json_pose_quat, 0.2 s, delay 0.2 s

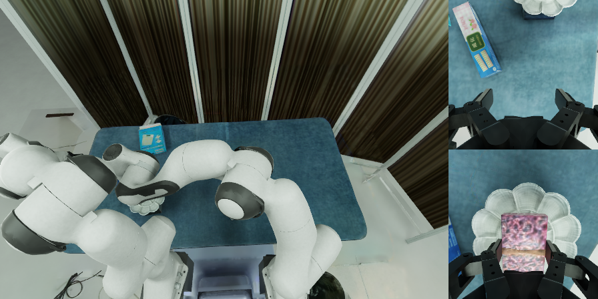R 286 367 148, 0 -1 -100, -91 -41 0, 56. L 292 621 210, 2 -26 -96, -99 -16 3, 85. Camera -120 -21 1119, 55 3 -84, 3 -100 -2
{"right": {"position": [0.286, 0.367, 0.148], "rotation": [0.005, 0.841, -0.541, 0.003], "gripper": 0.056}, "left": {"position": [0.292, 0.621, 0.210], "rotation": [0.096, 0.755, -0.642, 0.093], "gripper": 0.085}}

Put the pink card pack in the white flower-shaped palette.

{"right": {"position": [0.284, 0.369, 0.128], "rotation": [0.000, 0.841, -0.541, 0.000], "gripper": 0.016}}
